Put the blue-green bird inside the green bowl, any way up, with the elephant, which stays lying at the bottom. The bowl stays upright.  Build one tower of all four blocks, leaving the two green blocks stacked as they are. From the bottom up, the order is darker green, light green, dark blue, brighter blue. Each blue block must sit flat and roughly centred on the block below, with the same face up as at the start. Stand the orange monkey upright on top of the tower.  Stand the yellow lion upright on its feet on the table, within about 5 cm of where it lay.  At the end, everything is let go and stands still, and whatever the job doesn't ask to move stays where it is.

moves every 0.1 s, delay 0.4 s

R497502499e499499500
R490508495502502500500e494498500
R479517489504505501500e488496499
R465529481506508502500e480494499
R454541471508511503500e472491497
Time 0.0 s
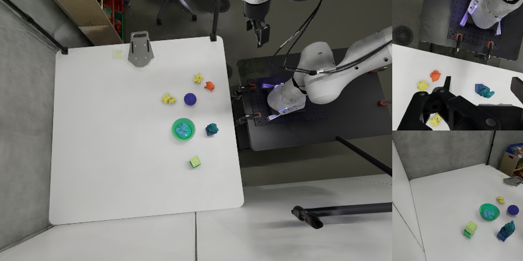C581 R558644357525596489529482406088e655585341

R447552462509513503500e465490496
R444561454509515504500e458490494
R444569448509517505500e454490492
R447576443508519506500e451492489
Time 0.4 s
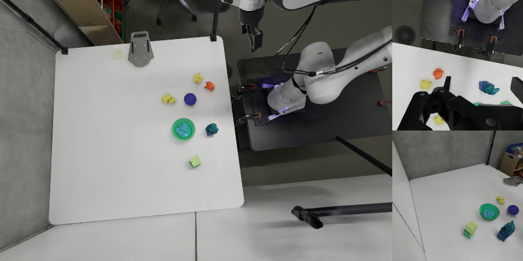C581 R550650354523597492523487404088e651583340

R453581438507521506500e449494487
R461584435506522507500e448496484
R470586433505522507500e448499482
R479585433503522507500e450501480
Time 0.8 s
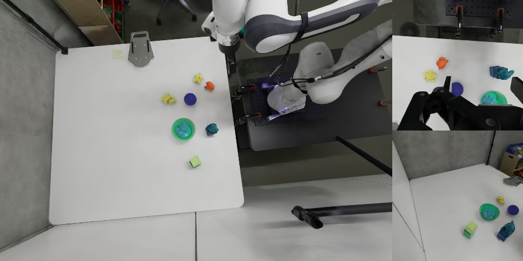C581 R533669340517599499508498400088e639581338

R489582435502522507500e452504479
R497578439501521507500e456506478
R504571444499520507500e460507479
R509563450498519506500e465508480
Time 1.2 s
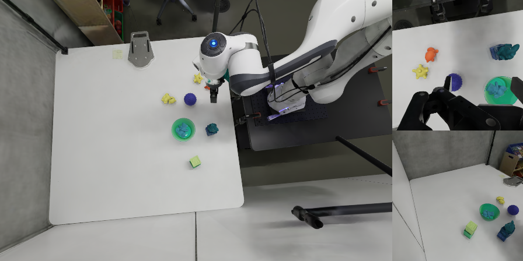C581 R522695321510599503487504401088e624580334

R513554457498517505500e470508482
R513543465497515504500e476508484
R512532472497512503500e482506487
R508521481498509503500e489504491
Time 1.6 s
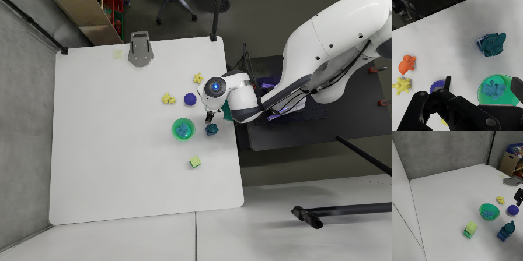C581 R522718303504600503468504405088e612582328

R504510490499506502500e495502495
R501503496499504502500
hold
hold
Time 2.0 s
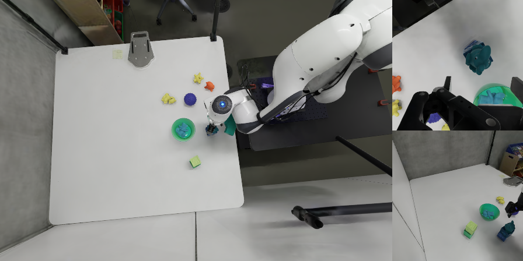C581 R526730294501600501457501410088e605584324

hold
hold
hold
hold
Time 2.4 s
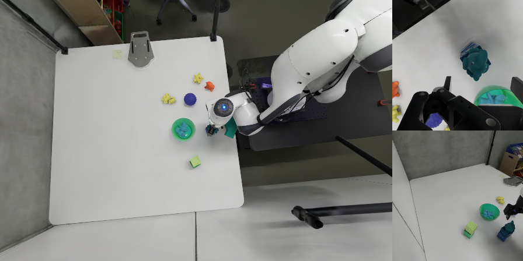C581 R526731293501600501455501411088e603584323

hold
hold
hold
hold
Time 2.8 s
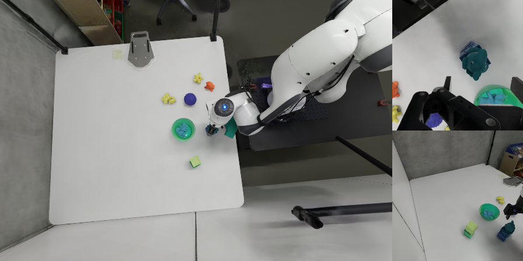C581 R526732293500600500454500411088e604584323

hold
hold
hold
hold
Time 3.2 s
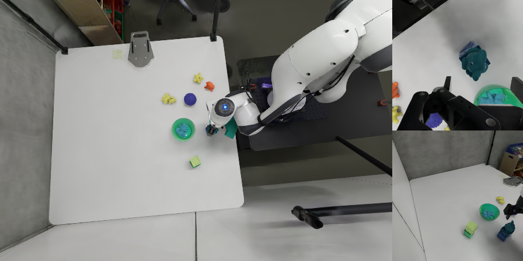C581 R526731293500600500454500411088e604584323

hold
hold
R501510498500499499485
R502518496500499499484
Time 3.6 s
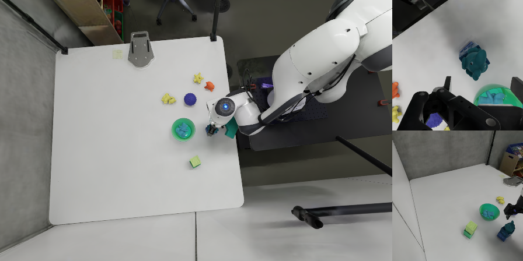C581 R526731293499600500454500411088e604584323

R502524495500499499486
R500523495
R499523496
R498520497
R498518497
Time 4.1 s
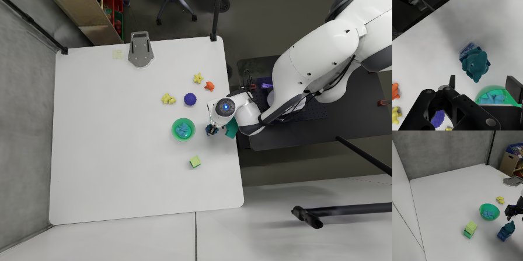C581 R527733292500600500454500411072e603584322

R498517497
R498517498
R498517498
R498517498
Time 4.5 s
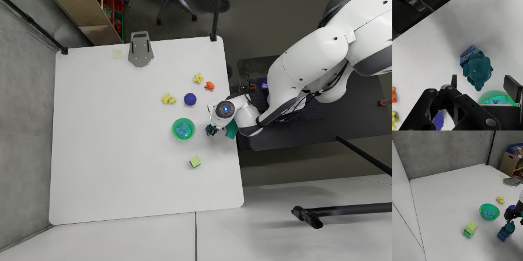C581 R528738292500600500454500411072e600586321

R498514498
R498511498
R497508497
R497506497
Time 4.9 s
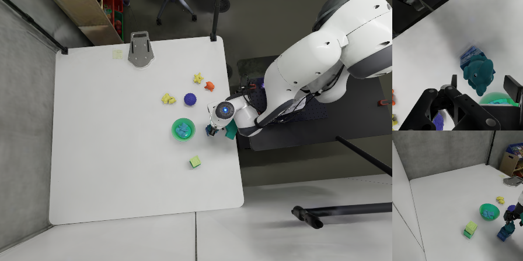C581 R528741292500600500454500411072e597587320

R497505497
R497504497
R497502497
R497501498
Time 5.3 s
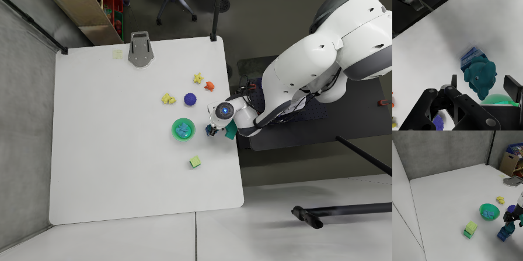C581 R528742292500600500454500411072e596588319

R498500499
hold
hold
hold
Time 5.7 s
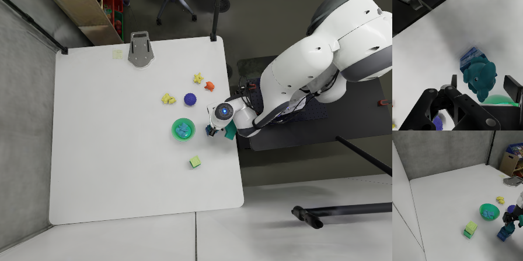C581 R528744292500600500454500411072e594588319

hold
R501499501500500500460
R501499501500500500460
R501499501500500500460
R501499501500500500460
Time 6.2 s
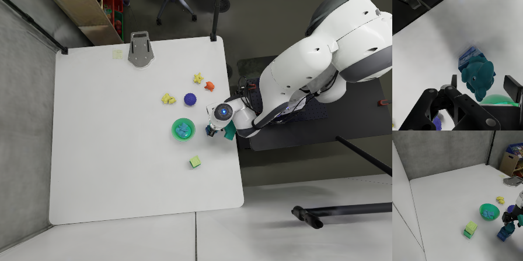C581 R527744291500600500454500411072e594589319

R501499501500500500460
R501499501500500500460
R501499501500500500466
R501499501500501500475
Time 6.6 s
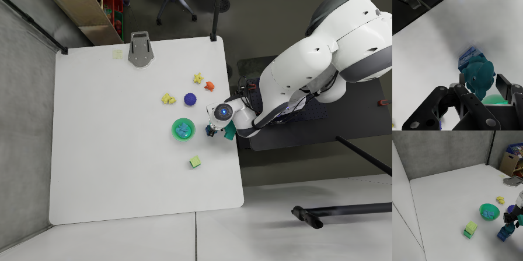C581 R527744291500600500454500411043e594589319

R501499501500501500478
R501499501500500500478
R501499501500500500478
hold
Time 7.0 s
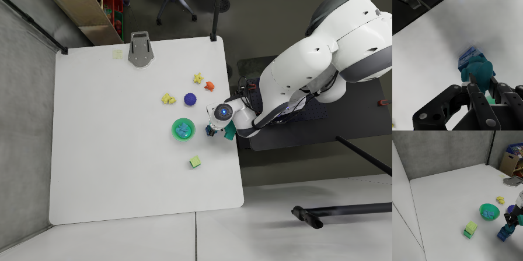C581 R527744291500600500454500411022e594588319

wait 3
R501491501
R501483500
R500480500
R500479500
R497482501
R494486501
R480491500
R466495498
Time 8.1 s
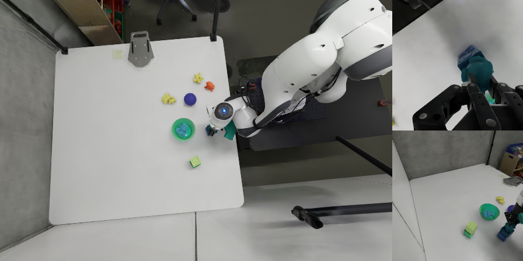C581 R527740291499600500454499411022e597587320

R467498498
R459504497
R455510497
R448513497
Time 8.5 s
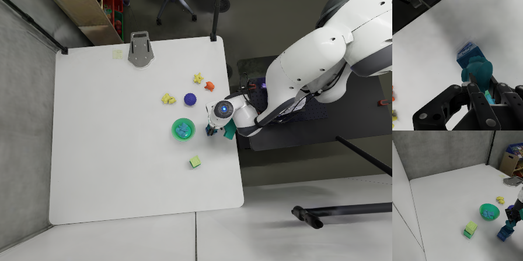C581 R524735292499600499453499412022e598586321

R455514497501498498490
R454519497501498498490
R454523497501498498490
R450526497501498498490
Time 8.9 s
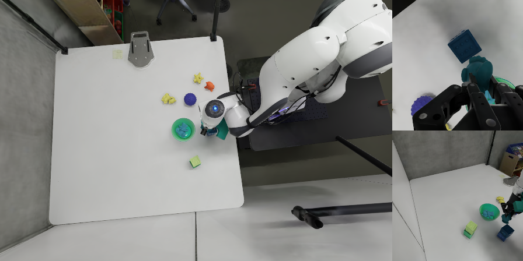C581 R513734291498600499453498412022e594588320

R459523498501498498490
R463531498501498498490
R468536498501498498490
R473535498501498498490
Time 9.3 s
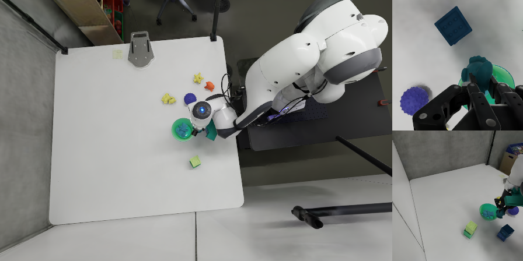C581 R502737291498600499452498412022e586593319

R478536498501498498490
R483533498
R486530499
R487527499
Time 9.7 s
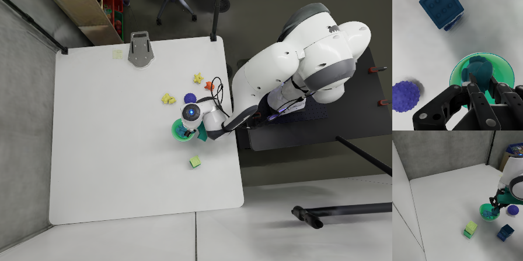C581 R494744291499600500452499412022e578599317

R488523499
R488521499
R489519500
R490518500
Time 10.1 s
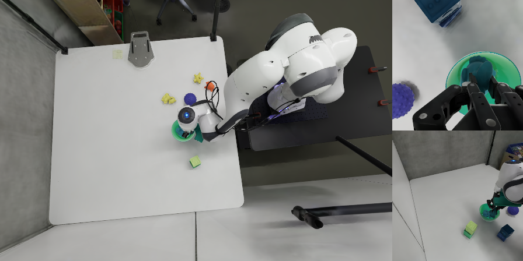C581 R492751291501600500452501412022e572604315

R491518500
R491517500
R491515500
R491512500
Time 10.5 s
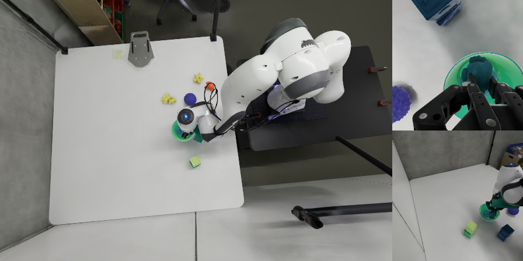C581 R491755290501600500452501412022e570607315

R491510500
R491508500
R491508500
R493508500
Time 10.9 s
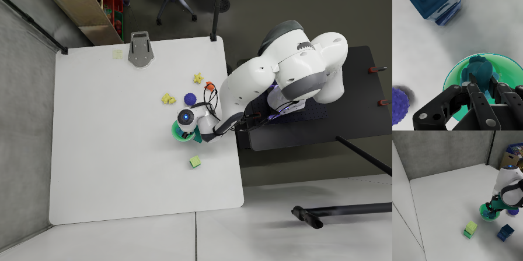C581 R491757290501600500452501412022e569608314

R495506500
R498504499
hold
R500499498
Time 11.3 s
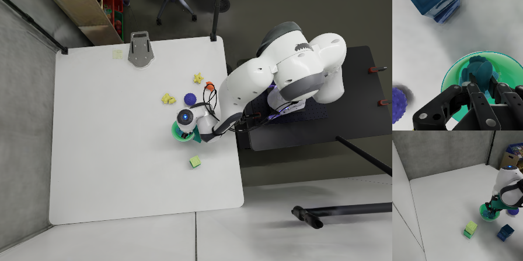C581 R490758291500600500453500412022e568609314

R501498499
R501498500
R502498501
R502498501
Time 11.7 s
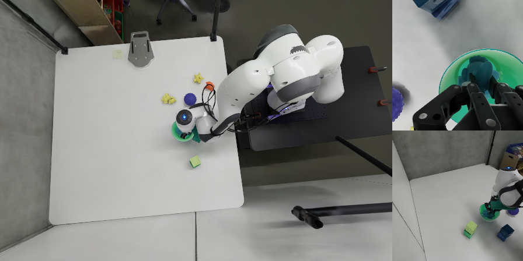C581 R489760291500600500454500411022e567611314

R502498501
R502498500
R502498500
R502498500
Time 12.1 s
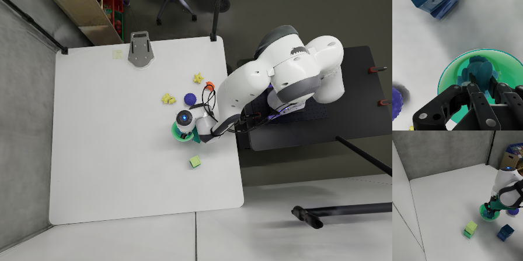C581 R489759290500600500454500411022e567611313

R503501500
R504504499
R504506499
R503508499
R502508500500500500528
R501507500500500500528
R501507500500500500528
R500506500499500501521
R500506500499500501513
R500506500
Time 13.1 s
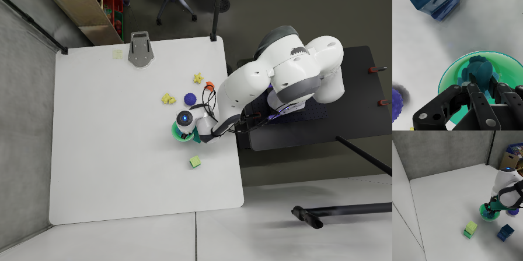C581 R489760290501600500454501411029e567611313

R501505500
R500503500
hold
hold
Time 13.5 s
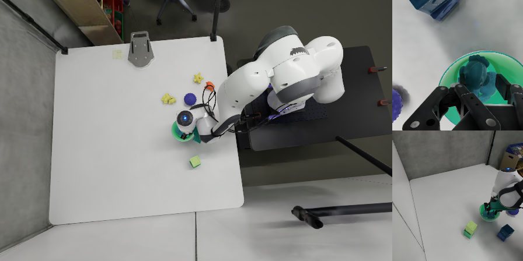C581 R489761290500600500454500411050e567611313

hold
hold
hold
R500480500500500499510
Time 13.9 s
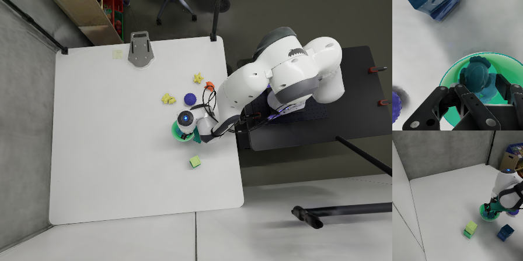C581 R489762290500600500454500411051e566612313

R501462499500500499510
R506451500500500499535
R513447501500500499527
R516460502501500498526
R517475503501500497518
R515488504501500497509
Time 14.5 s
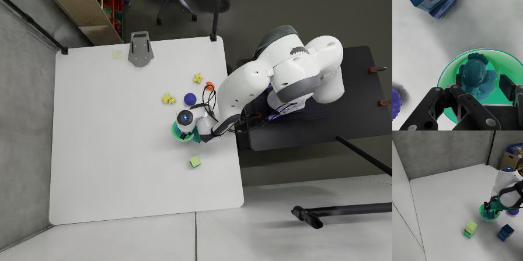C581 R488757290498600499454499411062e568609314

R512495503
R510497503
R508496502
R506495502
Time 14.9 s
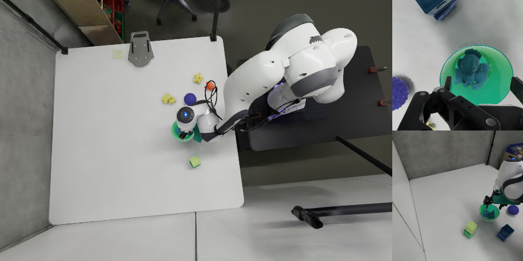C581 R489747290498600499454498411088e573604315

R504495501
R502496500
R501498500
hold
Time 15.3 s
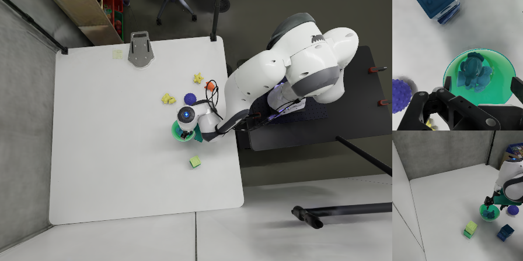C581 R491748290500600499454499411088e574603315

hold
hold
hold
hold
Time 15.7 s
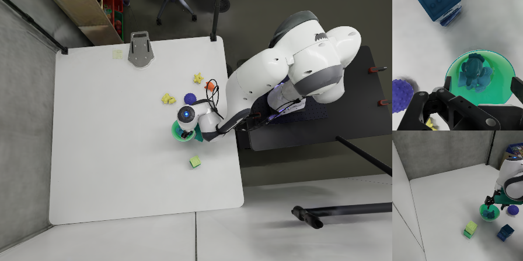C581 R492746290500600500454500411088e575602316

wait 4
R502501500500498500500e501500499
R509501499500493500500e504497499
R520501499500486500500e509493499
R532501499500478501500e515487500
R543499499500471502500e522482501
R551497500500466502500e528478502
R557495503500463502500e532476504
R558493505499462503500e534475505
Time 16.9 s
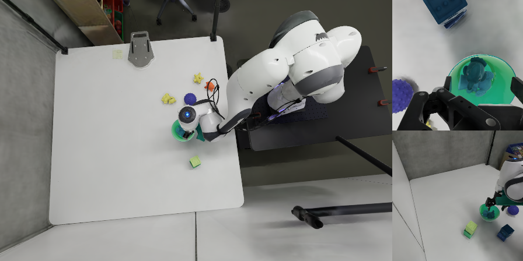C581 R496748290502600500464501407088e576601316

R556493507499463503500e534476506
R551492508499467503500e531479507
R542492507499472503500e527482506
R529493506499480503500e521487505
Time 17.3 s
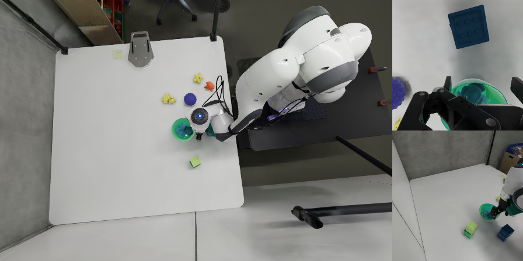C581 R511749289503600500498500400088e582597316

R515493503499488503500e515491504
R505494501499493503500
R499495500499496503500
R497496499499497503500
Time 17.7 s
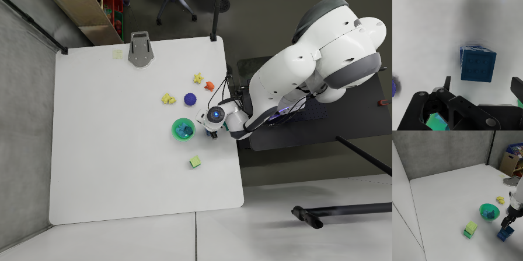C581 R526749291503600500526500404088e588592316

R497497499499498503500
R497497499499498503500
R498497499
R499498500
